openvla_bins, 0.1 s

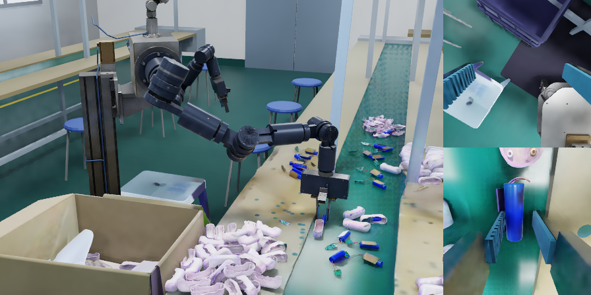R 354 239 1787, 0 94 35, -94 -12 32, 28. L 15 -207 2604, 27 88 40, 23 35 -91, 91. Base. Camera 852, 0 -94 -34

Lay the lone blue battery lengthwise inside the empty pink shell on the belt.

129 128 128 128 129 128 76 128 128 128 128 128 128 253 128 128 128
